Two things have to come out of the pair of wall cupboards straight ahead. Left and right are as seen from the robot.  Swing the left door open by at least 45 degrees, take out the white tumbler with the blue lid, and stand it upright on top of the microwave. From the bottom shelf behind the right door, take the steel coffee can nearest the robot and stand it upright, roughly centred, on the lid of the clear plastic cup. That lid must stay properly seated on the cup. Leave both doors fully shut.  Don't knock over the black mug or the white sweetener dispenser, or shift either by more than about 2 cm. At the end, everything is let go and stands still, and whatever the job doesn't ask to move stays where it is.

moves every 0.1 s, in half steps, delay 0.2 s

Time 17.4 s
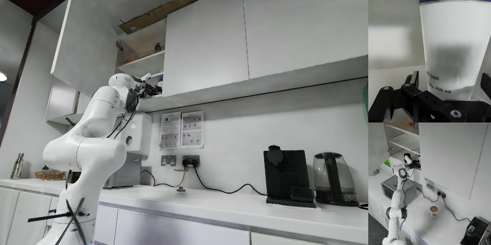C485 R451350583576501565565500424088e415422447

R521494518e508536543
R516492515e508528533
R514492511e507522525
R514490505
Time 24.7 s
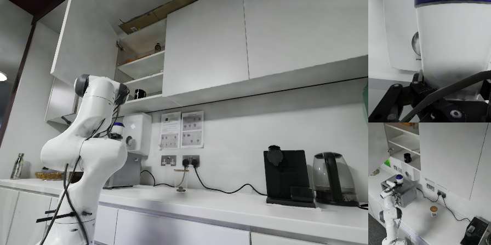C485 R371442591538501593593498462072e405414432

R493540490503494502490
R494536488503496502490
R495530486503496502490
R495520486506496502490
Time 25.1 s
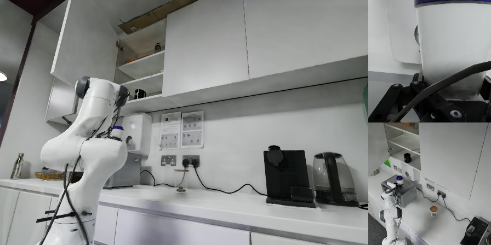C485 R370448592537502593593499463072e405415435

R495516486506496502490
R496516485504496501490
R495518486504496501490
R497520488504496501490
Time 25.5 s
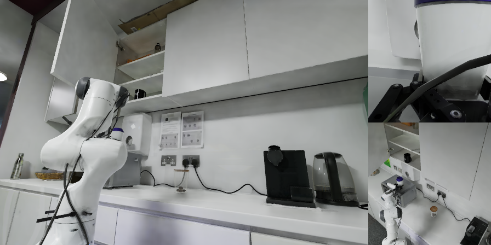C485 R370452592537502593593499463072e404416436

R497516488503496502490
R497512488503496502490
R495504486503496502490
R495502486504496501490
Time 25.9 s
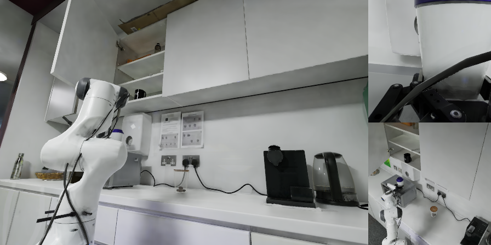C485 R370454592537502593593499463072e404416436

R495502486504496501490
R495502486504496501490
R497502488
R500502487
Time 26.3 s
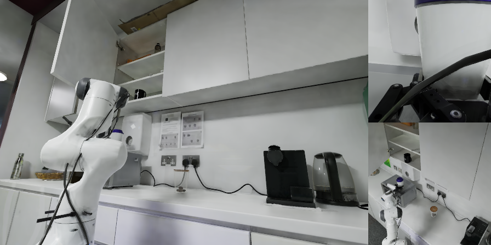C485 R370454592537501593593499463072e404416436

R500502487
R502502491
R502502494
R504502498
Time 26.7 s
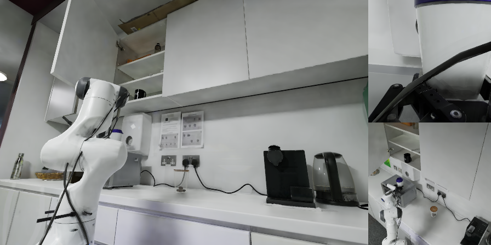C485 R369454591536500593593500464072e404416435

R504502501
R503502502
R502502504
R502502504
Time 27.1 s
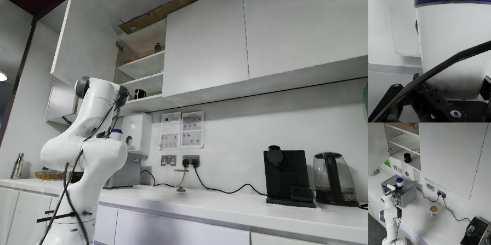C485 R370454590536499593593500464072e404415435

R502502504
R500502503
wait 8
R499502502499500502516
R499502502499500502516
R499502502499500502516
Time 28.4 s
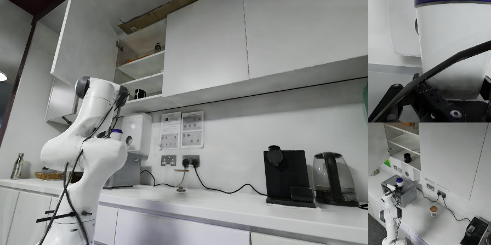C485 R370454590535500594594500465072e405415435

R499500502500500500510
hold
hold
hold
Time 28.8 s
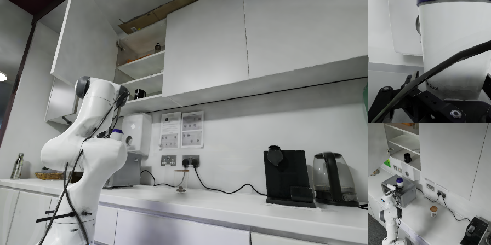C485 R369455590535500594594500465088e405415434

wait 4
R490496473
R481494446
R471490419
R472486397
R475480387504502498500
R475452372514504495500
R478426362522504491500
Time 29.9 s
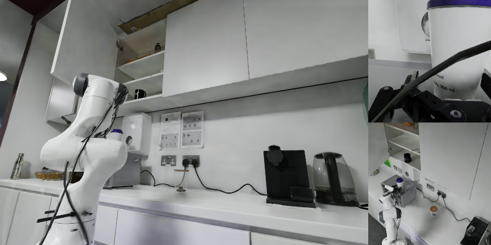C485 R364454583534501594594500466088e404413430

R472404357529502491500
R469392357534502491500
R455390367537498490500
R441392379539494491500
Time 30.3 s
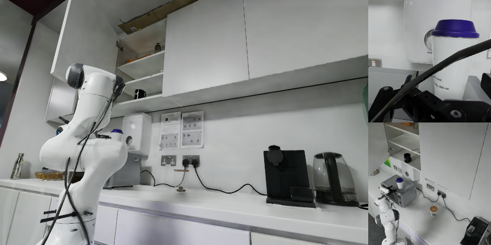C485 R356444567534491594594499466088e404409419

R419396398542490491500
R404398411543486492500
R394402424543484492500
R387404431542482494500
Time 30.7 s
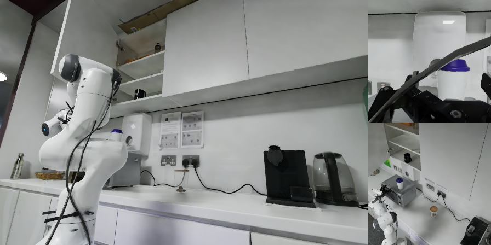C485 R345428550531473591595501468088e403408409

R382402437542482494500
R379404442542482494500
R376404445541482495500
R373406446541484495500
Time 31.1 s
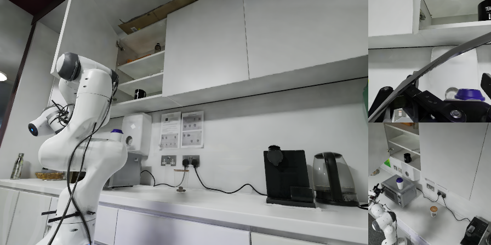C485 R328414539521454586597501477088e401408409

R372406447541484495500
R371406446541486495500
R372404447539486494500
R375402450539488494500
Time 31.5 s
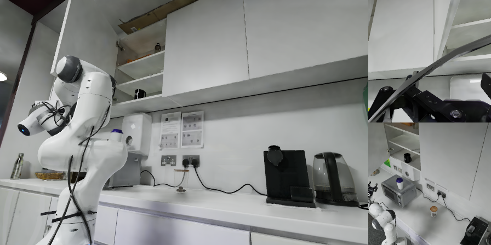C485 R309400530512437577599502487088e397410414

R405392460531490495500
R435384469524494498500
R474376481516498499500
R497372488508498499500
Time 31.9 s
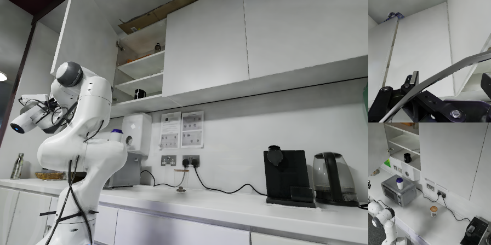C485 R293386522504425566600500494088e393412420

R524400488505502496500
R549428484505506496500
R574462485504512495500
R590484487501516496500
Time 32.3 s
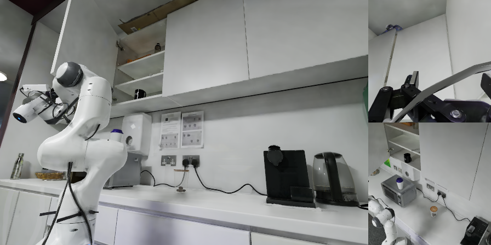C485 R293369521506422562600502493088e393412420

R595498483499516494500
R612498484501522496500
R619498484501524496500
R620500482502526497500
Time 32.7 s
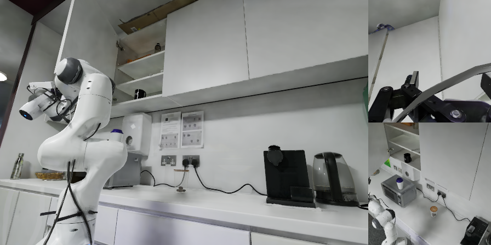C485 R302366521509422562599502488088e396410415

R619500484502528497500
R616500484502528497500
R614502490502528497500
R614502495502528497500
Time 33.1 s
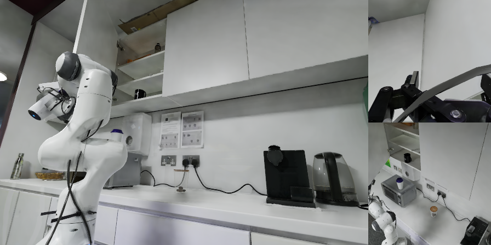C485 R319366522517422560597501475088e401408408

R611502498501526498500
R610500502501526498500
R609500504501526498500
R605498506502526497500
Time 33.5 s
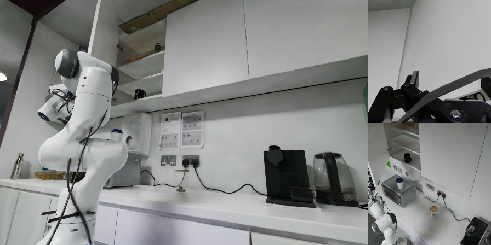C485 R334366525524422558593501463088e404407403

R603500512501526498500
R601500515501526498500
R598500518503526500500
R596498522503526500500
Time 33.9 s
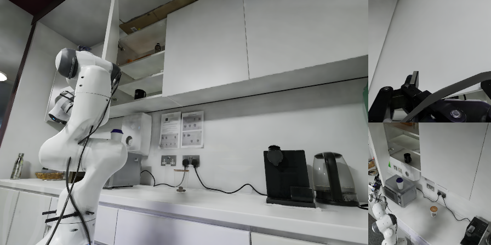C485 R348366529530422555587500451088e406406402

R593498526501526498500
R583500529501524498500
R559500521501518498500
R546500519503514500500
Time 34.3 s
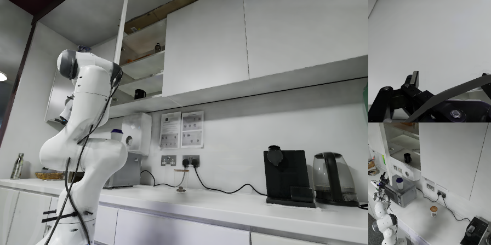C485 R363366534537422550581500441088e406406403

R536496519503514500500
R533494519503512500500
R530492520503512500500
R525492516504510498500
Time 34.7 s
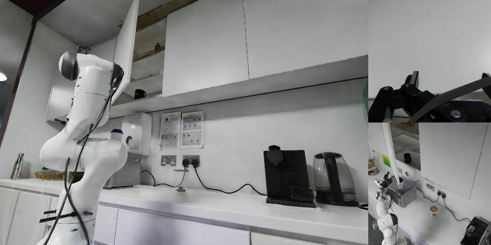C485 R371367538540422548576500435088e407407405

R519490514504508498500
R514490511504508498500
R513490510504508498500
R511490508502508497500
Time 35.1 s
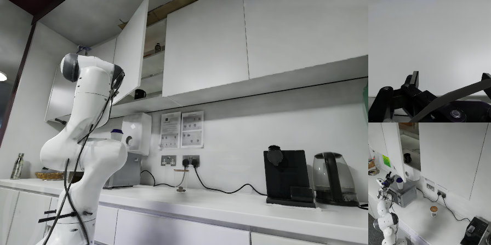C485 R375367541543423547574500432088e407407407

R511490508502506497500
R508490506504504498500
R503490502505504496500
R500490500505502496500
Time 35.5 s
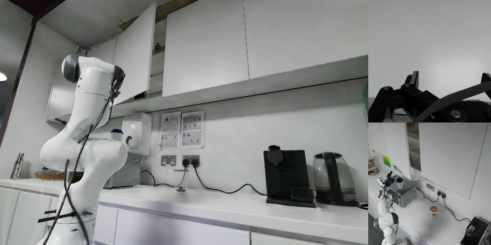C485 R377367543544423546572500430088e407407408

R497490498505502496500
R497488498
R498488496504502495500
R497490498
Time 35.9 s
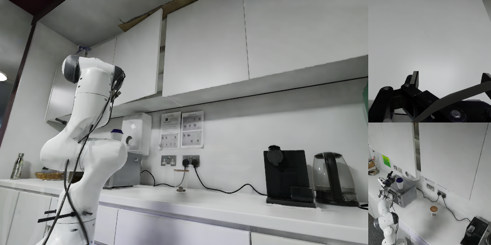C485 R378367543545423545571500430088e407407409

R498494499
hold
hold
hold
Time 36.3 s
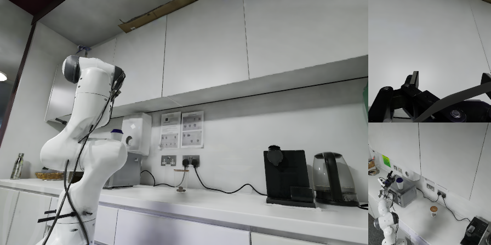C485 R377366543544421544571500430088e407407409

hold
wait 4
R528510499500504500500
R557518500500508500500
R580526500500512500500
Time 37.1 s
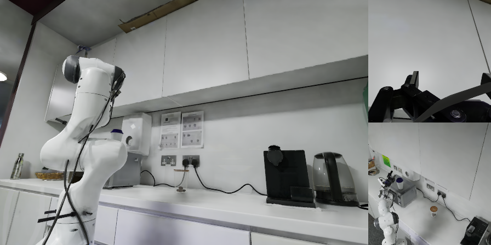C485 R378366543543421544571500429088e407407409

R594534498500514500500
R598536493502514501500
R597536487502512501500
R596534484502510501500
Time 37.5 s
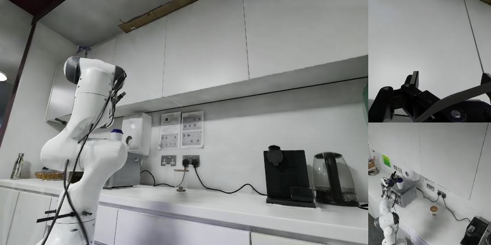C485 R388368545547421540565499424088e408407410

R598534483500510503500
R599534481500508503500
R600532480500508503500
R600532480502510501500
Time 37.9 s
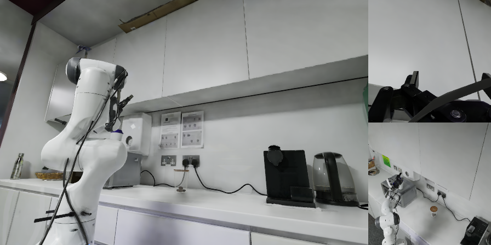C485 R402373546550421536558500419088e409407410

R600530480502510501500
R599528481502508501500
R598526483502508501500
R595522483502508501500
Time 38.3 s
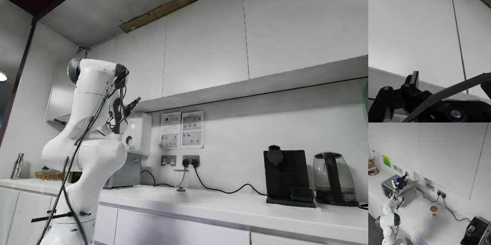C485 R417377545553421532551500414088e411407410

R595518483502508501500
R595516486502506501500
R594514488503506500500
R594514490501506498500
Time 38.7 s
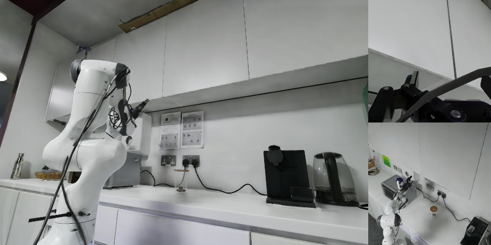C485 R432380545555422528545500411088e412407410

R595514496500506500500
R596514499500504500500
R595510503499504502500
R595506506499504502500
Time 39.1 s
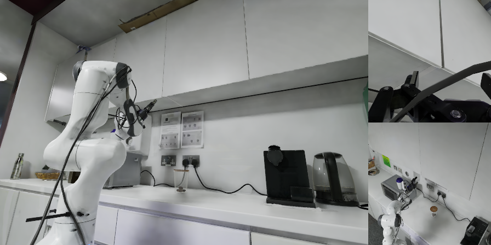C485 R447381544557421523538500408088e414407411

R596502509500504503500
R598500513500502503500
R599500514500502503500
R598500516500502503500
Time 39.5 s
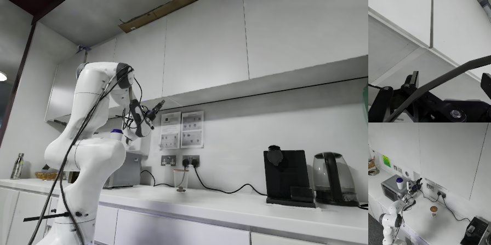C485 R462382543558421520533500406088e416407413

R599500514500504503500
R598500516500504503500
R600500517500504503500
R600500517500502503500
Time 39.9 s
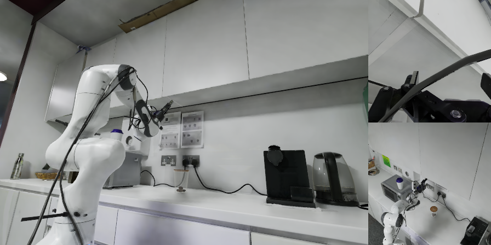C485 R476381543559421517527500404088e418408416

R602500516502502501500
R601500515502502501500
R601496515500504503500
R601492515500504503500
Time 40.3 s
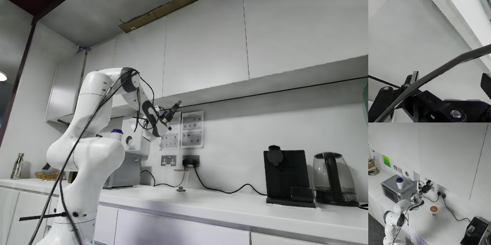C485 R491381544559421514522500402088e421409421

R601488515500504503500
R583466512
R567444507
R543424499
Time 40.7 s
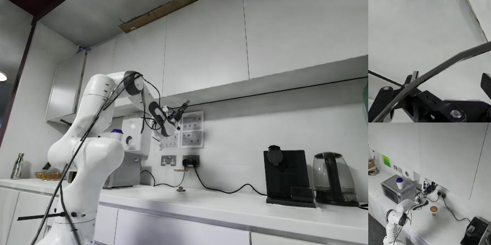C485 R505380544560421511516499401088e425411426

R526414492502494504500
R501436466500500503500
R481462441498504503500
R475486434496506505500
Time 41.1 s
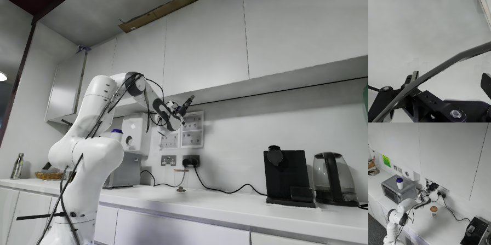C485 R512369543560420509516501401088e426411426

R470502416496510505500
R466510402496514505500
R462508387499518504500
R463506375501520506500
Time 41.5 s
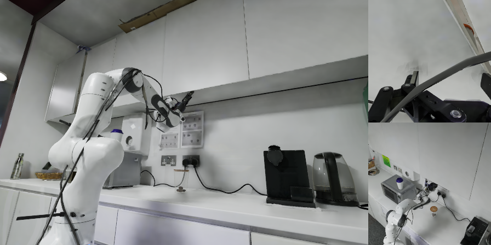C485 R510365536560420507512500401088e425409421

R468506369502520507500
R472506370501520508500
R478508369501520508500
R482512370501520508500
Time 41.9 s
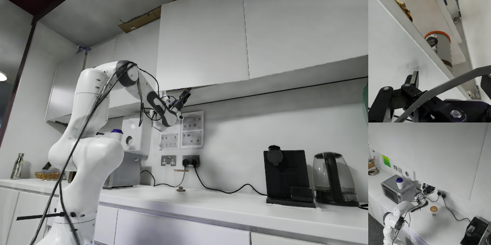C485 R506365525559419502503500400088e422407413

R485514372500520507500
R494516374500522507500
R500516373500522507500
R504518374501524508500
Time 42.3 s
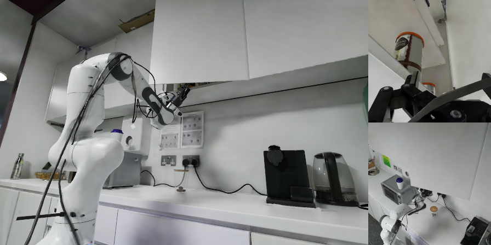C485 R504364508559419494491500400088e418406401

R510518376502524507500
R515518376502522507500
R518518379502522507500
R524516381501522508500
